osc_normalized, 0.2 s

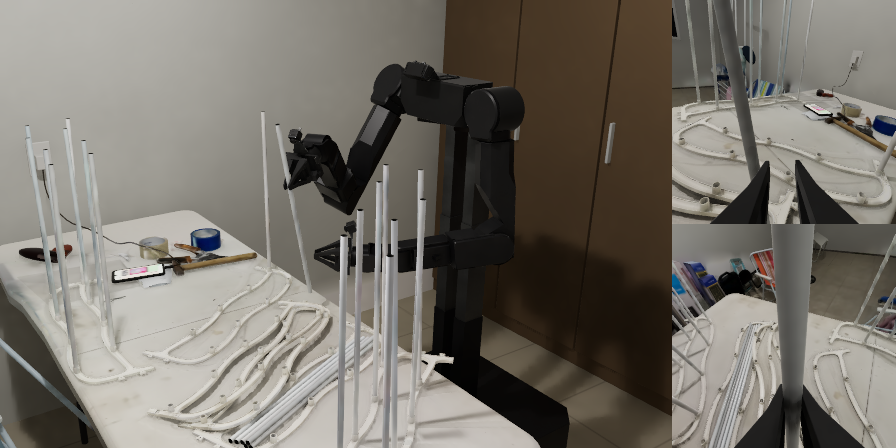R 516 0 401, 80 43 -42, 47 -88 -3, 11. L 414 -22 178, 79 -62 3, -62 -78 12, 20. Camera 1376 1486 921, -53 -78 -34, -83 56 0

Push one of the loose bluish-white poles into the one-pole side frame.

[0.167, -0.032, 0.019, 0.044, -0.016, -0.051, 1.00, -0.006, -0.100, -0.106, 0.145, -0.007, 0.039, 0.60]
